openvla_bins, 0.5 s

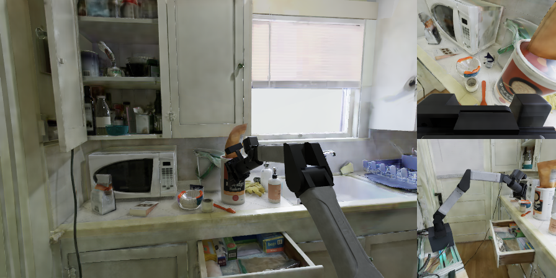R 110 202 922, -55 46 70, 69 -21 69, 38. Camera 449, -1 -99 -11

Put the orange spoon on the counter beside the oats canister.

128 128 128 127 128 128 130
